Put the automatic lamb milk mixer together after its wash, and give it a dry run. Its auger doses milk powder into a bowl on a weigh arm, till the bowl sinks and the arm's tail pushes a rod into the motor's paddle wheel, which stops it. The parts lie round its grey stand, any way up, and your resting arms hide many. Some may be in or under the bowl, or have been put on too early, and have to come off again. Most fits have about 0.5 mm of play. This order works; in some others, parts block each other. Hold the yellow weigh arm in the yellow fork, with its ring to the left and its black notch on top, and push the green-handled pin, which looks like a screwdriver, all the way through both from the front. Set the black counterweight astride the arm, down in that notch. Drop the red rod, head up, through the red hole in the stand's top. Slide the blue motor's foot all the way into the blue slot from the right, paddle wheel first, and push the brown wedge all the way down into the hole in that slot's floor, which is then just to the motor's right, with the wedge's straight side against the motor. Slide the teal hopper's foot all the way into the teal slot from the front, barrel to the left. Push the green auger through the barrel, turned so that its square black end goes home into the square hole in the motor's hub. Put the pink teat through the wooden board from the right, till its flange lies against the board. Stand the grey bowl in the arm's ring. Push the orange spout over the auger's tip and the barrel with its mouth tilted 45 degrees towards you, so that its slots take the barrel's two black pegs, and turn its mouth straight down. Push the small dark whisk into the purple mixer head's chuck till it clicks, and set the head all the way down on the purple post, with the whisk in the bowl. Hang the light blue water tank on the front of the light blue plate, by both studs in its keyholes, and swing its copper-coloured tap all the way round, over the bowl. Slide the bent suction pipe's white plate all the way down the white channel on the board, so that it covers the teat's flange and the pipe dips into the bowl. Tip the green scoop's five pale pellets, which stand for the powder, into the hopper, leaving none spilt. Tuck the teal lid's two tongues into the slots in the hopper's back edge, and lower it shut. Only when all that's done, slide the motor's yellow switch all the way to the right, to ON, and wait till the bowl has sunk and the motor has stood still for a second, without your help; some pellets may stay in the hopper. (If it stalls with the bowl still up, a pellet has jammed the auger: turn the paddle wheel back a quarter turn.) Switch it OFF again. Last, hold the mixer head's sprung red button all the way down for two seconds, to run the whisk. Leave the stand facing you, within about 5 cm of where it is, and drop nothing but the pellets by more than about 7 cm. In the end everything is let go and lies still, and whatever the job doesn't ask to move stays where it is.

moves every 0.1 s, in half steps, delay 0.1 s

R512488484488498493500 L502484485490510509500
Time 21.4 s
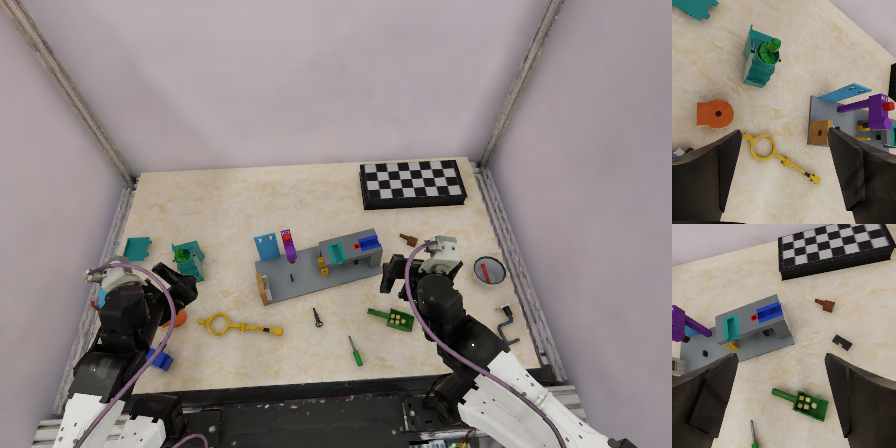C556 R541691353490528595598521504090 L412694340486544588582456536091

R526476467476496488500 L502468470480518516500
R536458452464494483500 L506448457472528525500
R541442446462494484500 L506436450471534527500
R541454440457492481500 L506446442465536531500
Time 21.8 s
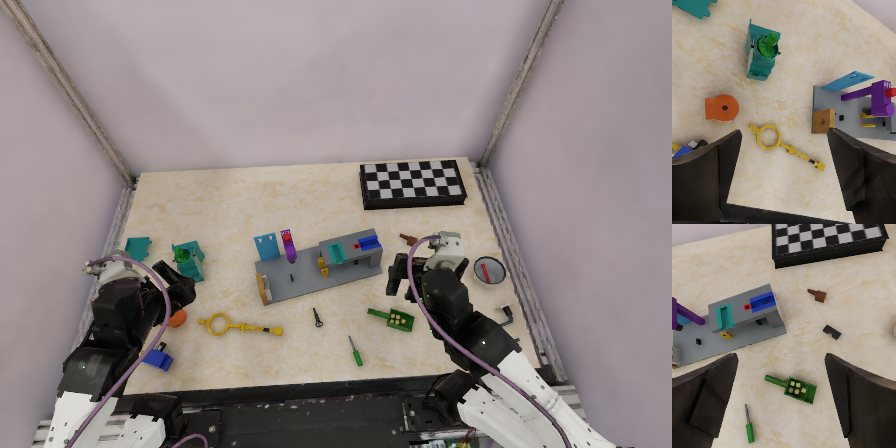C556 R544687349490538592599516504090 L413688338489550586587464532091

R541476434450490477500 L506460436460536533500
R544482429447490476500 L505464432458536533500
R545478426447488476500 L505464432458538533500
R544474422449486475500 L504462430458538533500
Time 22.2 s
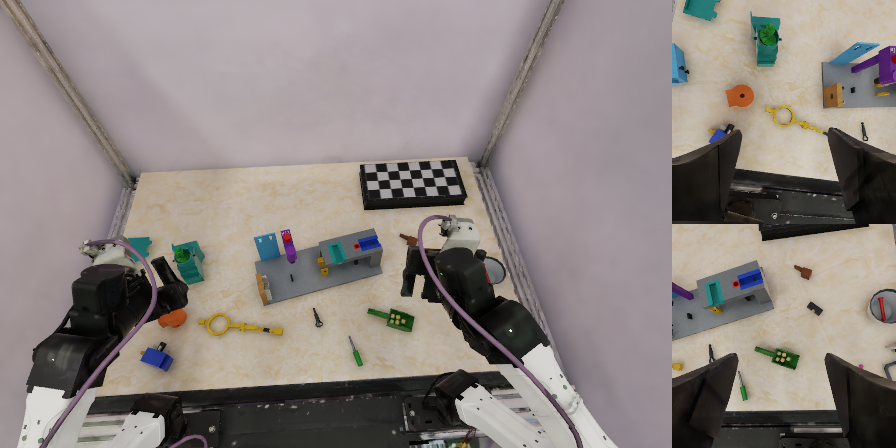C556 R550679342493557582600509503090 L414679331494562578595481523091

R544470422449486475500 L502462429458538533500
R531482437463488482500 L500478442468528526500
R520494455476490488500 L494494458478518519500
R512504469486492494500 L489506470487508512500
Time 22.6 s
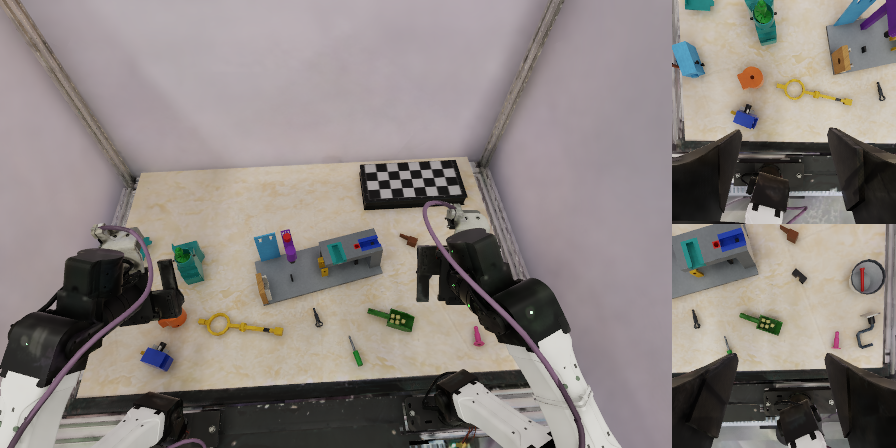C556 R555674334496573569600501505090 L416672325498573568599495509091

R507498481493494496500 L490502480494504508500
R504490491 L493496490500502506500
R501488496 L494492493
R500486500 L494492495
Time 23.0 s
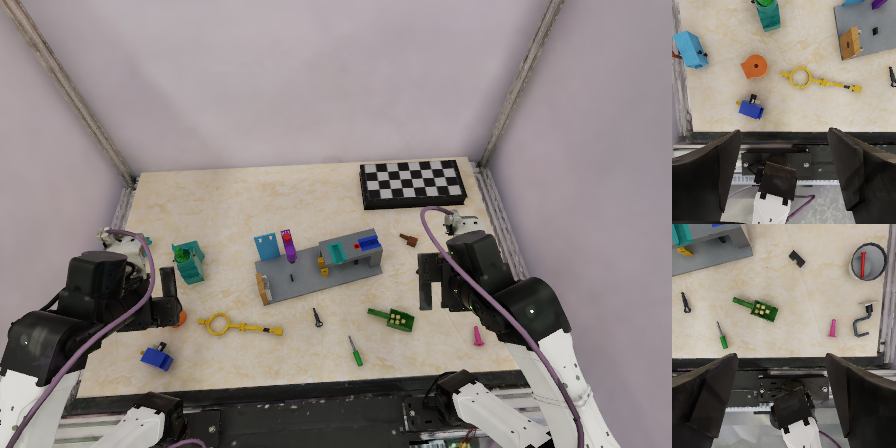C556 R557676330497577564600499507090 L415674322497577564600498507091

R501490502 L497490497
R501494502 L498492499
L500496500
hold
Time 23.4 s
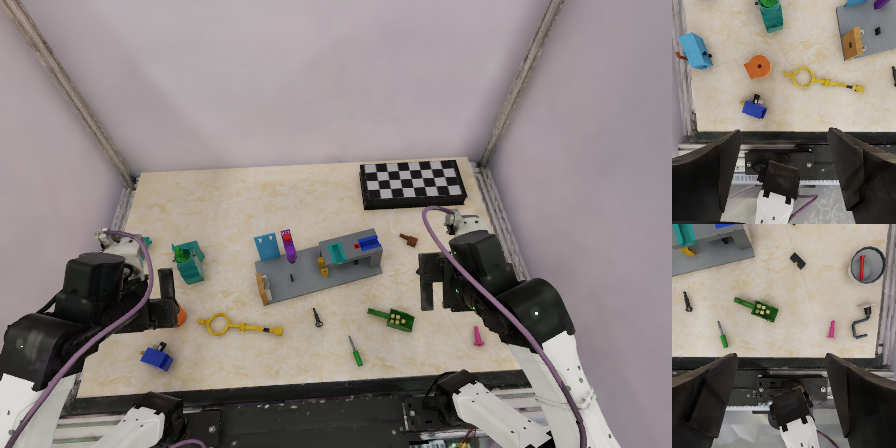C556 R557675330495576565600498509090 L414673321496576565600500507091

hold
hold
R497500532507502502500 L497500532504500499500
R495500562513502502500 L495500562510500499500
R493500575515500502500 L495500576514500498500
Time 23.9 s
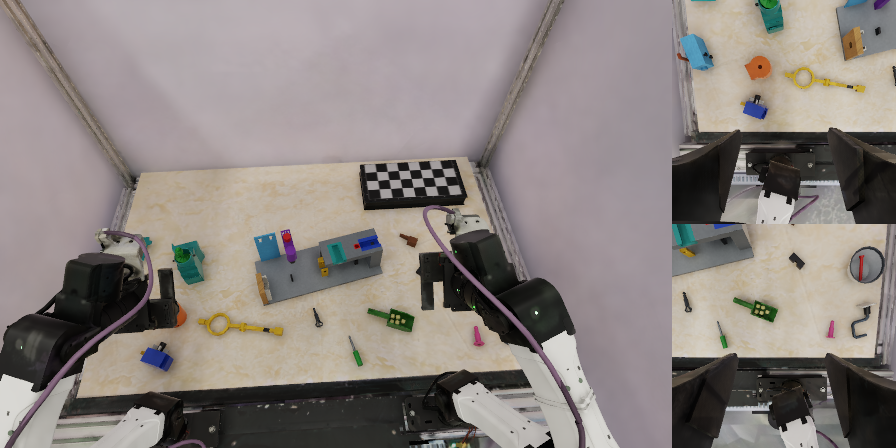C556 R557674331496576565600499508090 L414672322496575566600500506091

R487502591517498501500 L499504596516500499500
R483508599519494501500 L501508604518504499500
R483508592519496501500 L502508599518504497500
R484508596521496502500 L499506604520502498500
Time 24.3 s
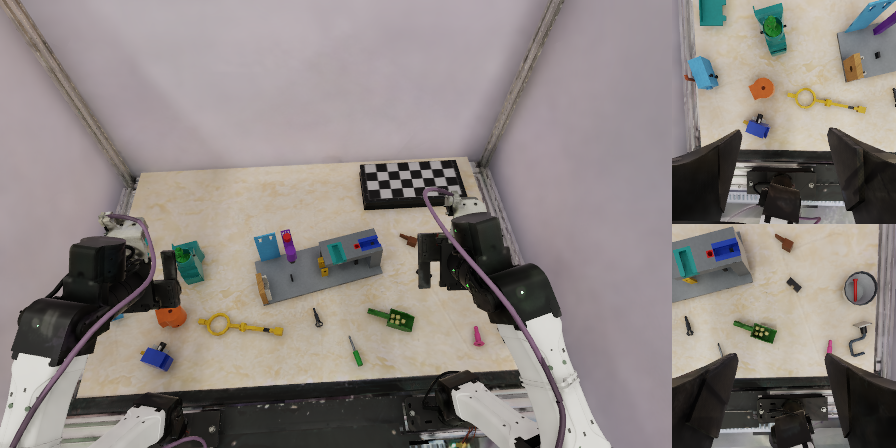C556 R557674343497572570600498506090 L413672333494571570600501507091

R484502594522496504500 L499502602520502498500
R486504594520496505500 L500502598520504498500
R489500568518496503500 L499500573516502497500
R488500558517496501500 L498500563516502497500
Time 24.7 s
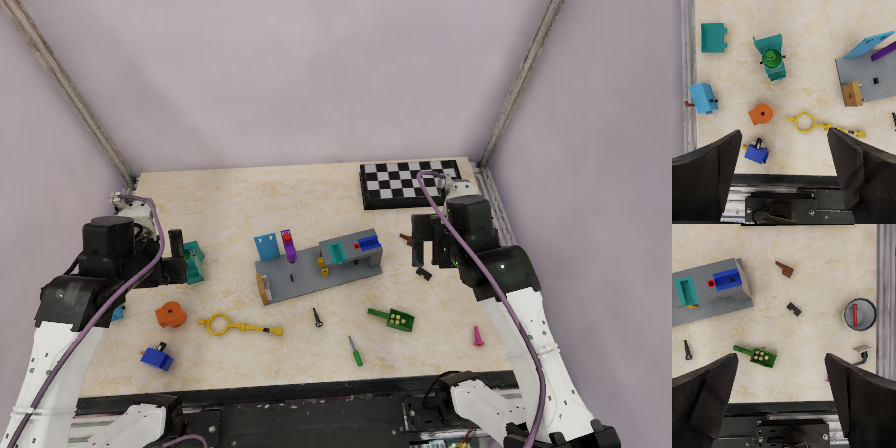C556 R556676356497567574600498506090 L412674345493567574600502507091

R489502549515496502500 L499500554513502496500
R491504546513498502500 L497506555512502497500
R492508544509498502500 L498510551510502497500
R492510538509500502500 L498510544508502498500
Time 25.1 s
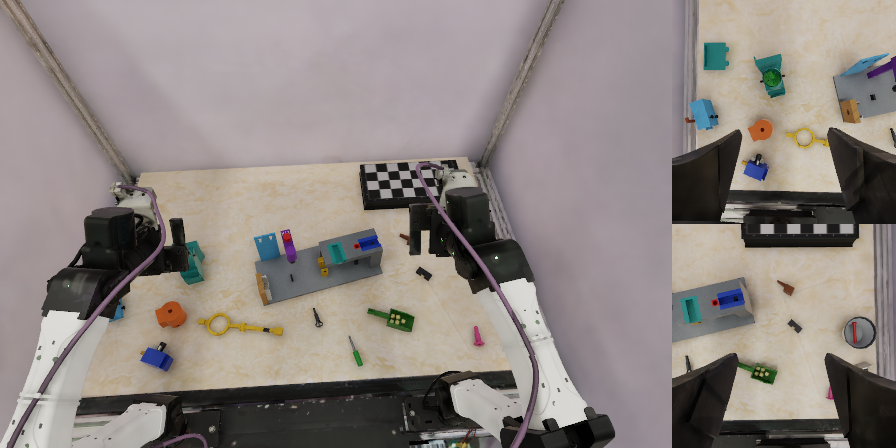C556 R555675362496563577600498507090 L412673352494563577600501507091

R493510533507498502500 L499508538508502498500
R494508529509500502500 L497508534507502496500
R496508528507500502500 L497508534507500496500
R493510527507500502500 L497510534505500496500
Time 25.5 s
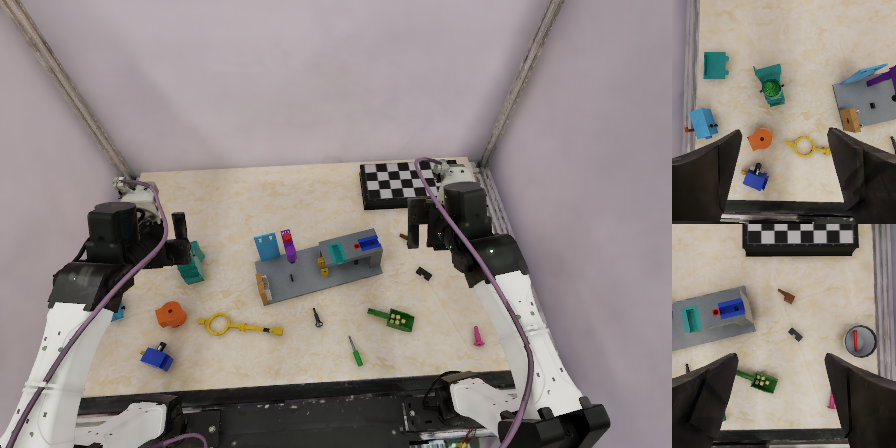C556 R554675366496561579600498507090 L412673356494561579600501507091

R496510522 L498512530
R496510516 L499512523
R497510511 L498510515
R496510509 L498508513
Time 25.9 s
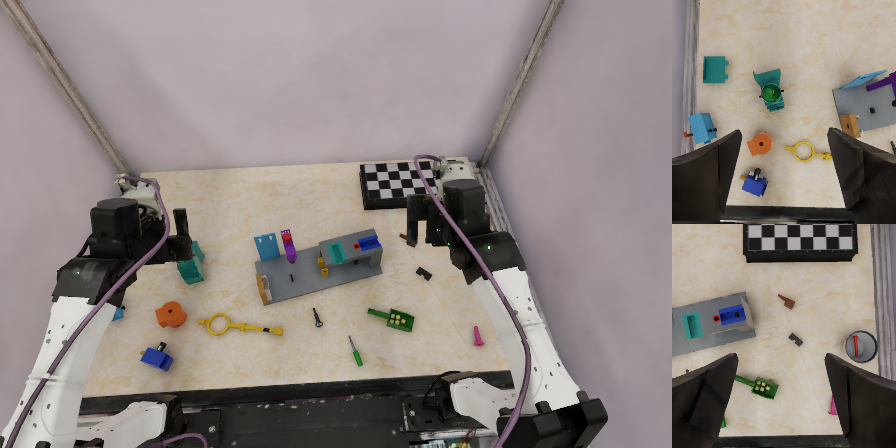C556 R554675368496560580600498506090 L412673358494561579600501507091

R496512507 L498508513
R496512507 L499508511
R497512505 L500506506
R497504503 L501504504
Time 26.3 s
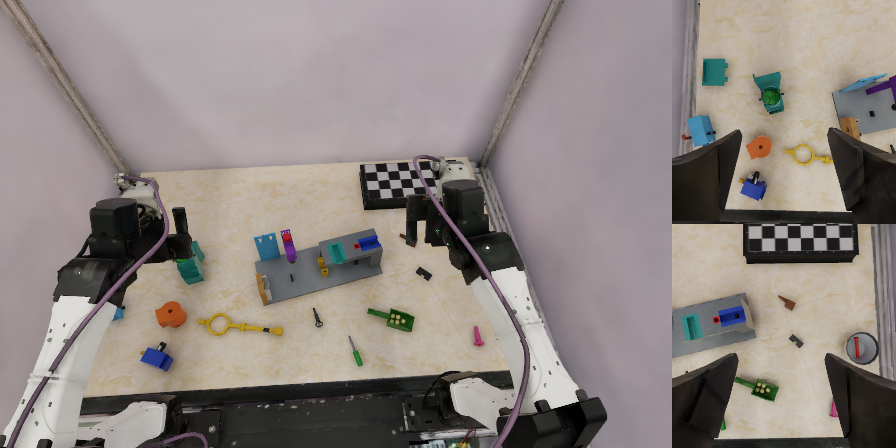C556 R554676369496560580600498506090 L412674359494560580600500507091

hold
hold
hold
hold
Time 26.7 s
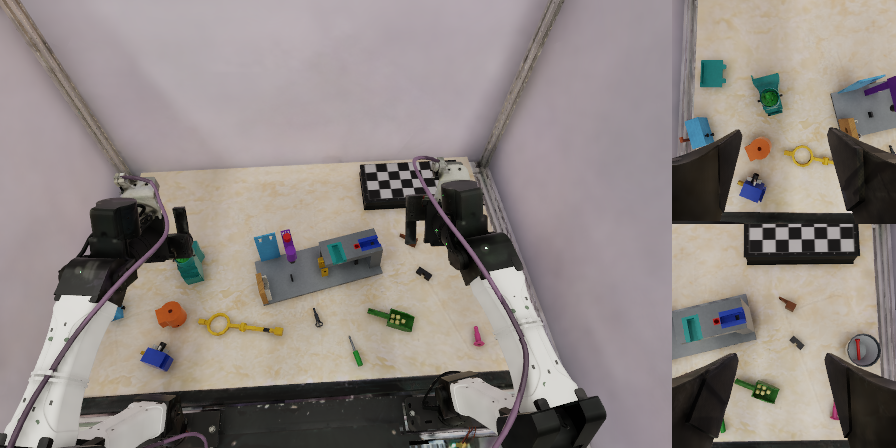C556 R554676370496559581600499507090 L412674360495559580600500507091

hold
L525516501502498499461
L554530505502496499461
L575540507504494499473
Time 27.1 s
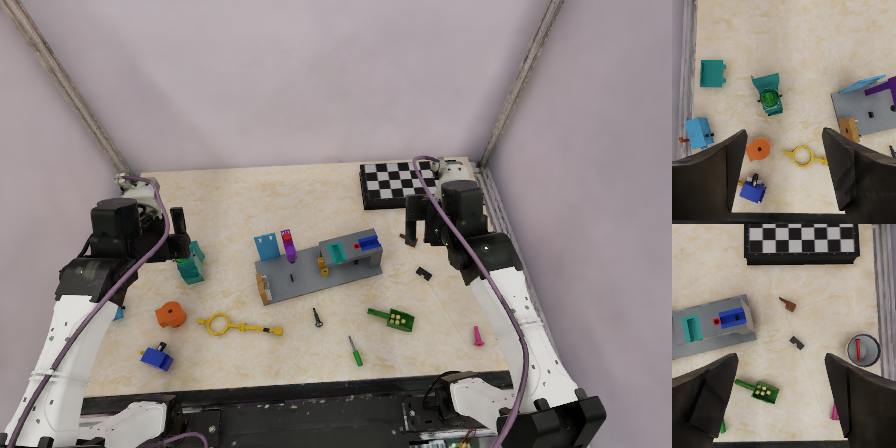C556 R554676370496559581600499507090 L413676360495560580600500506066

L560520507506492498500
L551512510510484497500
L550514513510480497500
L565524510510478497500
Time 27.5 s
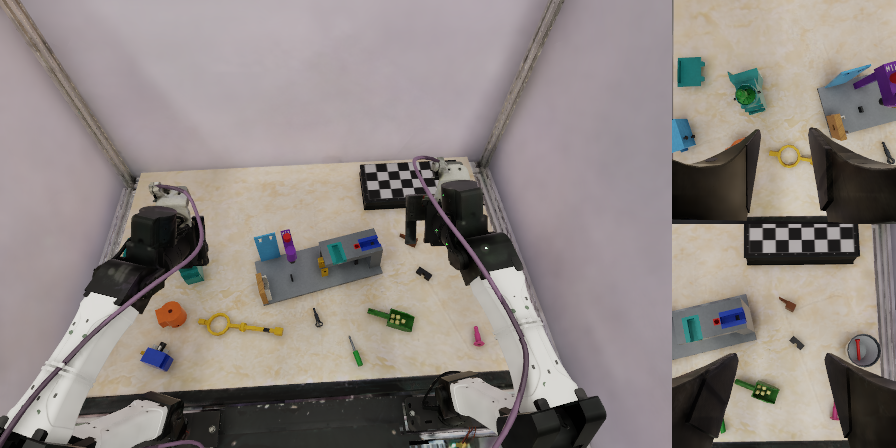C556 R554676370496559581600499507090 L424681360496560580600501504052

L579532506508482498500
L575530507510478497500
L571526506512476497500
L569524507512476497500
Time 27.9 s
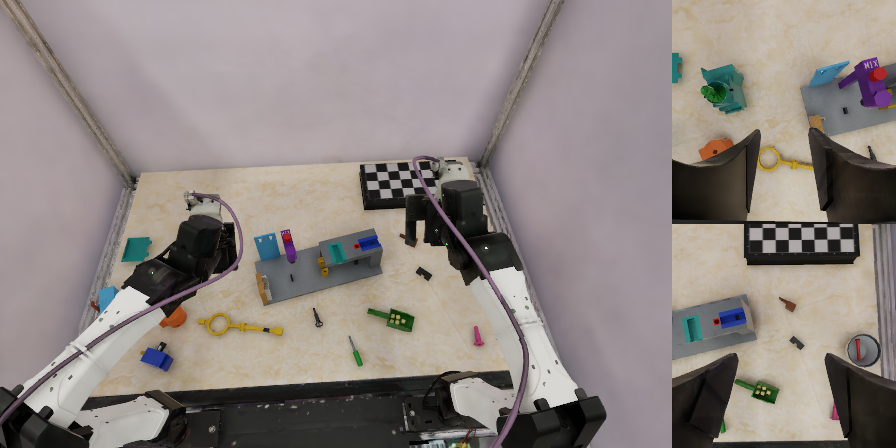C556 R554676370496559581600499507090 L438688361494559580600502505052

L569526507512476497500
L569526507512476497500
L571526508512476497500
L572520512513476496500
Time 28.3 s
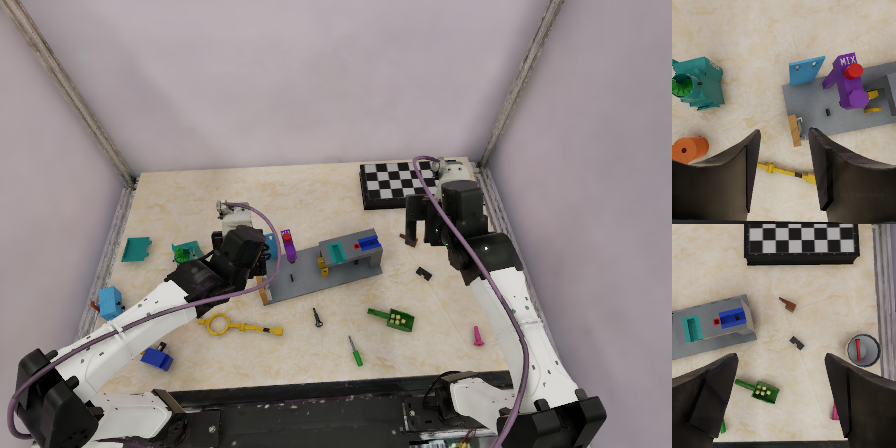C556 R554676370496559581600499507090 L450695361490559580599503510052

L575512515515478495500
L576504524519478492500
L572502527521478492500
L562502526521478492500
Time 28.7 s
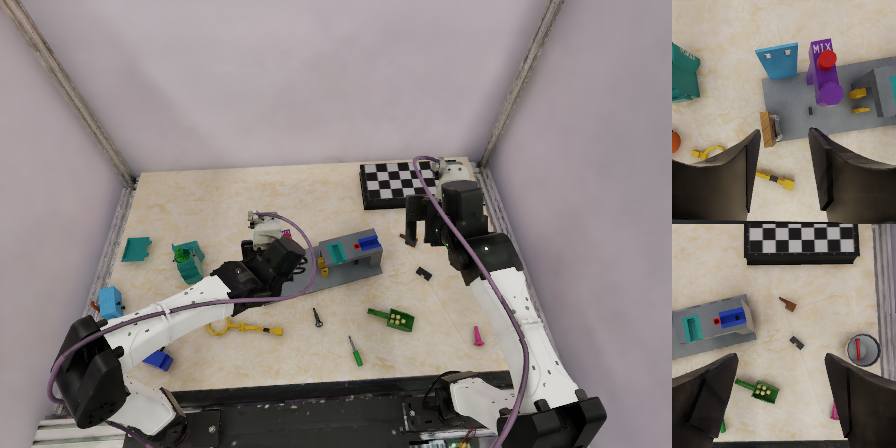C556 R554676369496559581600499507090 L462703362485558580599505515052

L544492521517480493500
L528488525517482495500
L517484530517484495500
L513488532516484497500
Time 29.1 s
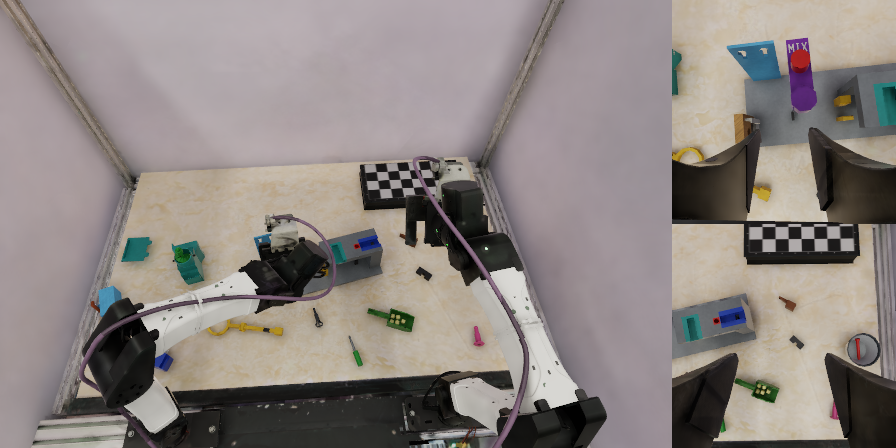C556 R554676369496559580600499507090 L469708365482556581598503520052

L510492528514486498500
L508486527514486498500
L505482524514488498500
L505478524514488498500
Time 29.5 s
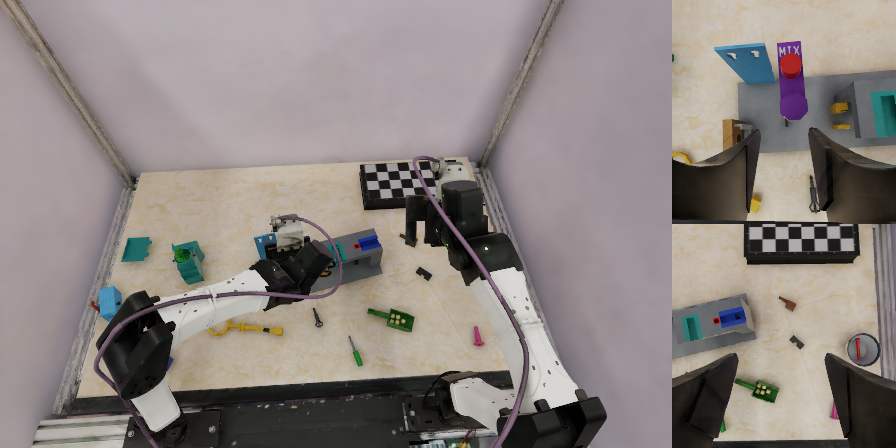C556 R554676369496559580600499507090 L471711368480554581597503523052

L505480524512488499500
L505484524512488499500
L502482520510488499500
L498478515510488499500
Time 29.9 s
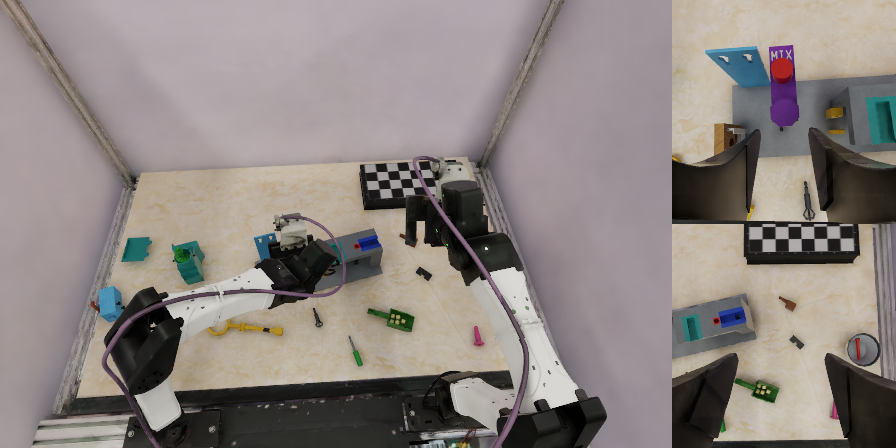C556 R554676369496559580600499507090 L473712370479553582597502523052

L496474514510490499500
L493472512510490499500
L493474510510490499500
L492474509510490499500
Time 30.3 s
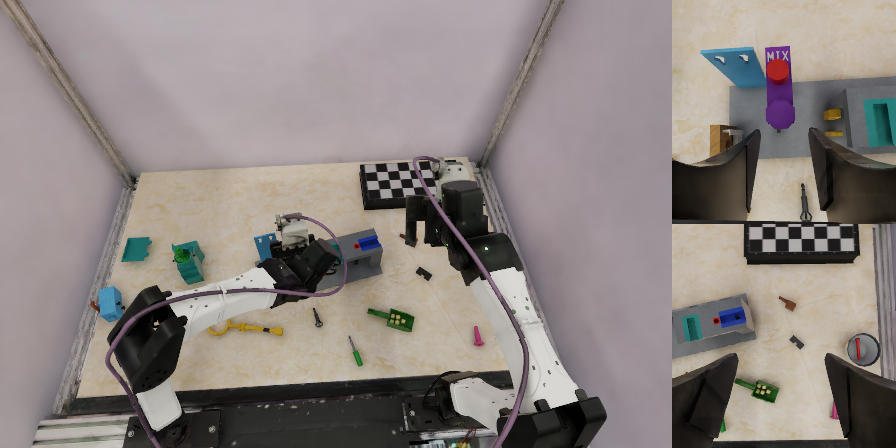C556 R554676369496559580600499507090 L474713370479553582597501524052

L492478509508492500500
L493484504504494501500
L494492500
L495498497
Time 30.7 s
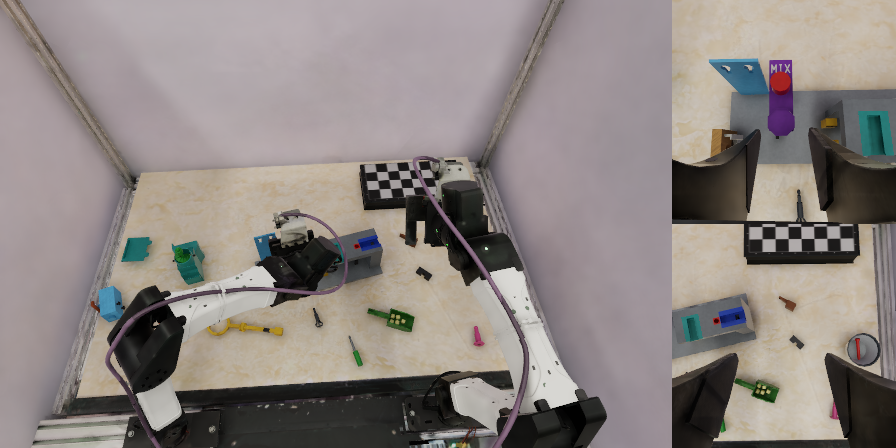C556 R554676369496559580600499507090 L473710372476549584596499528052

L496504495
L497504497
L499504496
hold
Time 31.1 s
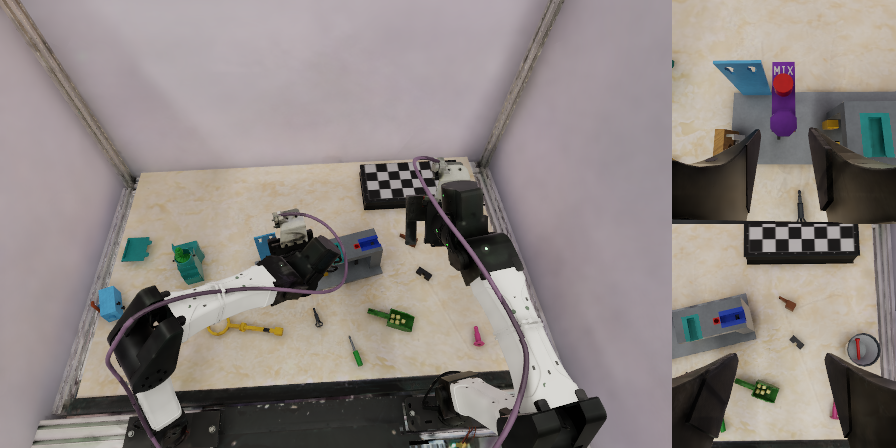C556 R554676369496559580600499507090 L473709372475549583596500529052

hold
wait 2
L496510516
L492518529502500499500
L492520529
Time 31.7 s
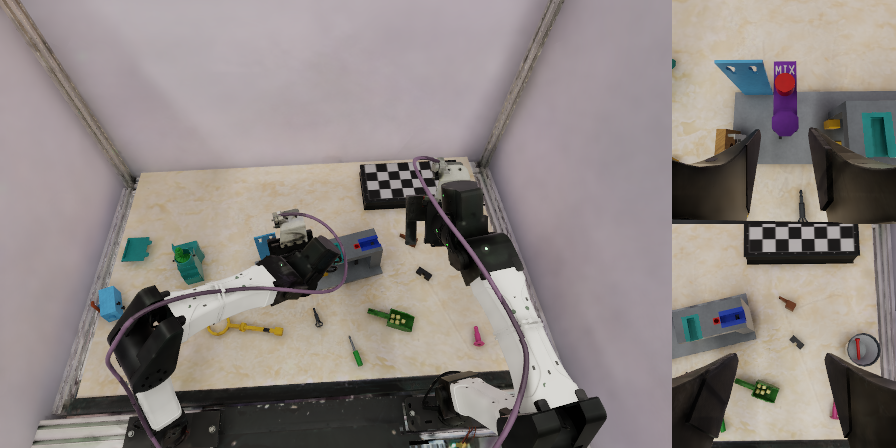C556 R554676369496559580600499507090 L472709372474549583596500529052

L497526532
L503528524501506502500
L504528522501506502500
L503528518499508502500
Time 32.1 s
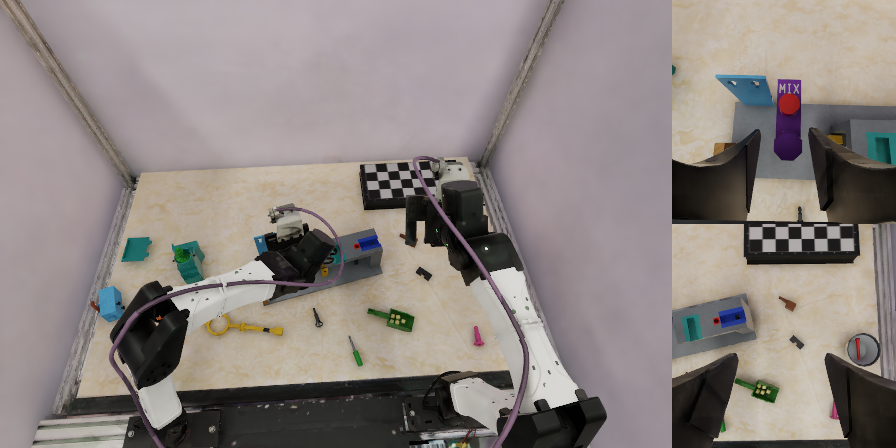C556 R554676369496559580600499507090 L470710377473547584595499532052

L501530516496508501500
L500530515496508501500
L501532510496506501500
L503532510496506501500
